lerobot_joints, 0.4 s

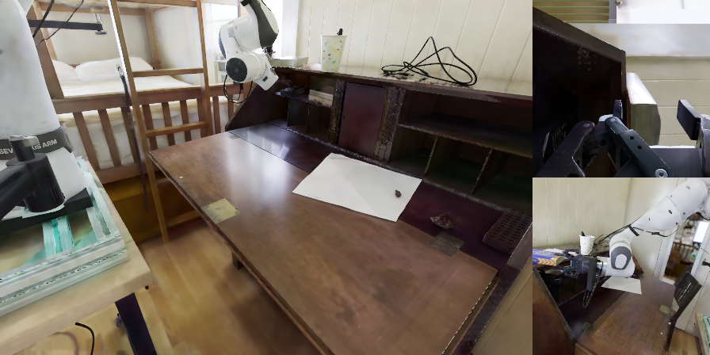R joints 5 34 2 -104 151 127 -72, 804 185 276, 86 51 1, -1 0 100, 60. Camera 41 -679 354, 57 67 -47, 76 -65 0
{"j1.pos": 5.4, "j2.pos": 34.3, "j3.pos": 2.2, "j4.pos": -104.2, "j5.pos": 150.6, "j6.pos": 127.0, "j7.pos": -71.9, "grip.pos": 68}

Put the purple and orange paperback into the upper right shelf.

{"j1.pos": 5.4, "j2.pos": 37.5, "j3.pos": 2.0, "j4.pos": -98.8, "j5.pos": 149.3, "j6.pos": 129.3, "j7.pos": -69.9, "grip.pos": 68}
